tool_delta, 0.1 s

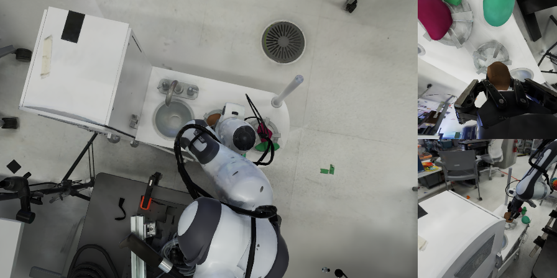R 32 1261 156, -20 95 23, -82 -3 -57, 51. Camera 1351, 0 100 8, 100 0 0

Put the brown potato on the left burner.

R507488520499500496461
